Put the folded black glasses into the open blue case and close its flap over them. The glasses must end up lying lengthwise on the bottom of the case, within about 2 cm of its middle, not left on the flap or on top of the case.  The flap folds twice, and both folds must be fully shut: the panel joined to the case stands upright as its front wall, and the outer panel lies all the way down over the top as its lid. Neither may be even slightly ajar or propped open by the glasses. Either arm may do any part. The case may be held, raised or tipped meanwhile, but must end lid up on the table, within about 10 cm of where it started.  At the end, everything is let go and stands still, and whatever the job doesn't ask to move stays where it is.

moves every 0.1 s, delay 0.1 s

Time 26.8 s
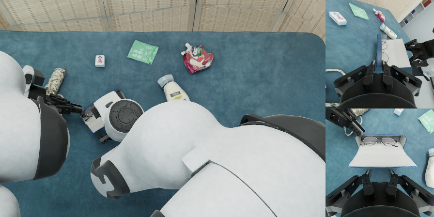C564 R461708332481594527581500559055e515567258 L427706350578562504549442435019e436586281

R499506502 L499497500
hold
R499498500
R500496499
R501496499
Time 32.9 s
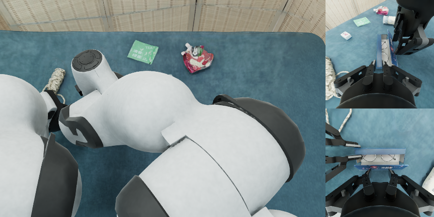C564 R454710342500600500580500560055e509576267 L430711346552576540560501420019e446572264

R500498497
R500498497
R500498497
R501498498
R501498498
R501498498
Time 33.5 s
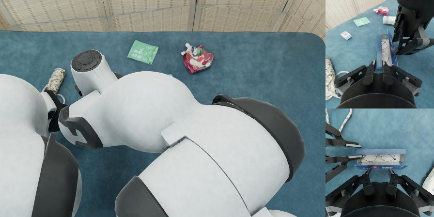C564 R454710342500600500580500560055e509576267 L430712346552575540560501420019e446573264

R502498498
R502498498 L500500500500500500514
R502498498 L500500500500500500512
R502498498 L500500500500500500512
R502498498 L500500500500500500506
R502499498
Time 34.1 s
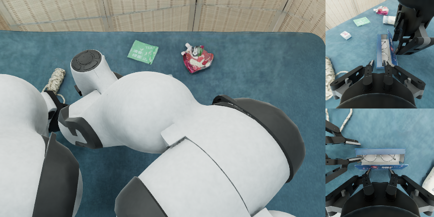C564 R454709342500600500580500560055e509576267 L430712346552576540560501420032e446573264

R501499498
hold
hold
hold
hold
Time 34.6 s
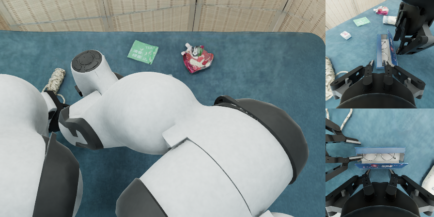C564 R454709341500600500580500560055e510575266 L430712346552576540560501420032e446572264

hold
R499499502 L497495498
R499498502 L494491496
R498496503 L485479489
R497494504 L478466483
R497494504 L474455475
R497495504 L474446468
R497497505 L480447467499499496500
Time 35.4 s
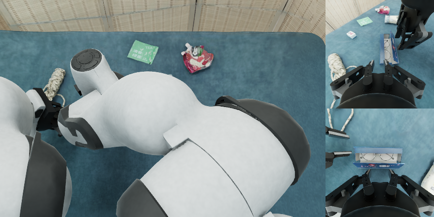C564 R454707342500600501580500560055e510575266 L420704344549578540560503420032e441568259

R496498506498500499500 L487451467499499495500
R494499509 L496464472499500495540
R492500512497500498500 L503475476499500495540
R489502516497500498500 L508486481499500496540
R487506518496500497500 L509493484498500497540
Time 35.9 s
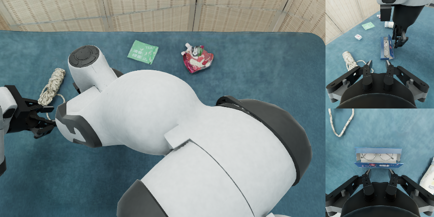C564 R454705342501600499580500560055e510575266 L413691338551576542561503421056e427558247

R486512520496500497500 L509498486498501498529
R485516521496500497500 L507499487498501499517
R485519521496500497500 L506499488498501499506
R486520520496500497500 L506499489
R487520519496500498500 L506497491
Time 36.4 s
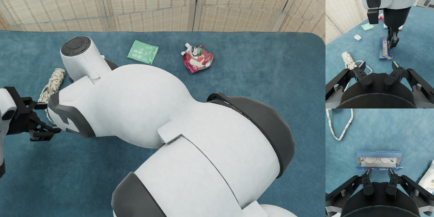C564 R451707346505600494580499560055e507579269 L415692336551576540560502420085e424557244

R488520517497500498500 L505496494
R490518515497500498500 L503496497
R491517513497500499500 L501497499
R492514511
R493511510
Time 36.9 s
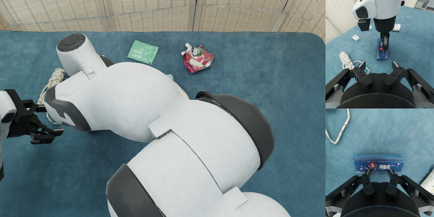C564 R449710348507599491580499560055e505584272 L416690335553575540560500420085e422556242

R495510508 L499501501
R495509507 L499502501
R496509507 L499502501
R496509507 L499502501
R496508506 L499502501
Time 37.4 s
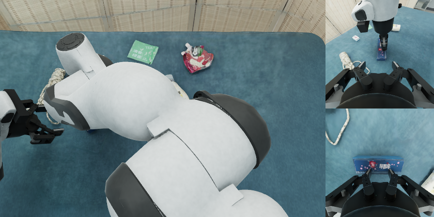C564 R448711349508599491580499560055e504586273 L416690335553575540560500420085e421556241

R497507505 L499502501
R498505503 L499502501
R500504500 L499502501
R500504500 L499502501
R500504500 L499502501
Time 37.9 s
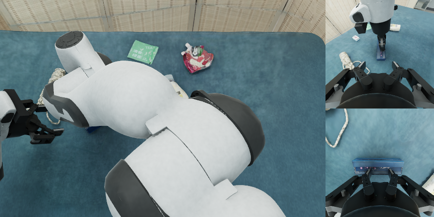C564 R448711350508599490580500560055e504588275 L416690335553575540560500420085e421556241

R500504500 L499502501
R500504500 L499502501
R500504500 L499501501
R500504500 L499501501
R500503500 L499500502
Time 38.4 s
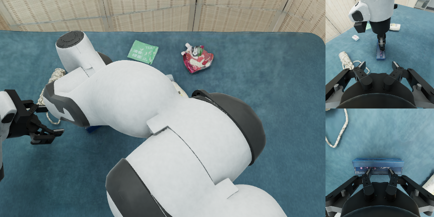C564 R448711350508599490580500559055e504588275 L416691334552575540560500420085e422556242

R500503500 L499499502
R500504500
R500503500
R500503500
R500503500
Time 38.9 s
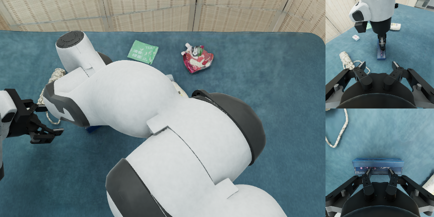C564 R448711350507599490580500559055e505586274 L416691335552576540560501420085e422556242

R500504500
R500497500
R500490499
R501471497505499503500
R503453495509499506500
R506441491512499508530
R512433482514499509530
R515442477511499508530
R516455474508499506518
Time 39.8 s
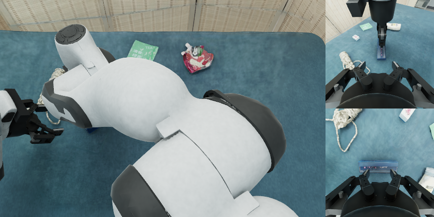C564 R447698352499600501580500559078e508579270 L416691335552576540560501420085e422556242

R514471477505499503507
R511483483504499502500
R508490487503499501500
R506491490
R505490491
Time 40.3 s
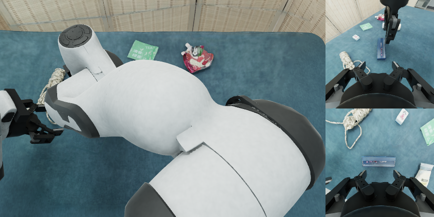C564 R449694348497600504580500560085e513572264 L416691335552576540560501420085e422556242

R504489492
R504489492
R505491492
R504495494
R503499496
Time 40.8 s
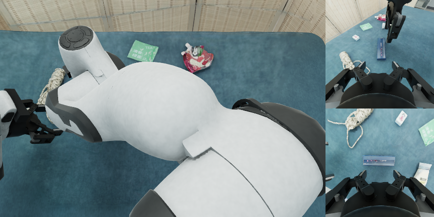C564 R450691347496600506580500560085e514570262 L416691335552576540560501420085e422556242

R501502499
R499503501
R498503503
R498502503
R498502503
R498502503
R498502503
R498502503
R498502503
R498502503
R498501503
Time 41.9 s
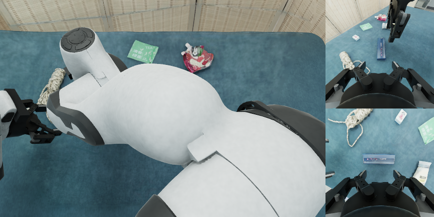C564 R451691346496600506580500560085e515569261 L416691335552576540560501420085e422556242

R498501503
R498500502
hold
hold
hold
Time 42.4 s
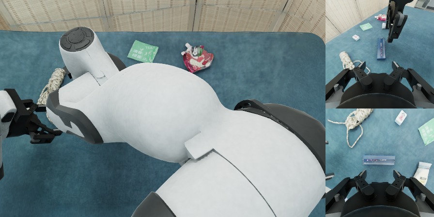C564 R450691347496600506580500560085e514570262 L416691335552576540560501420085e422556242

hold
hold
hold
hold
hold
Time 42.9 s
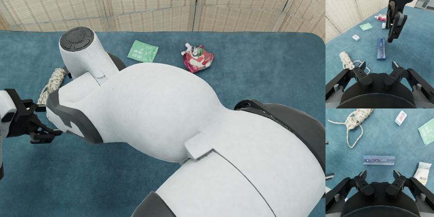C564 R450691347496600506580500560085e514570262 L416691335552576540560501420085e422556242

done
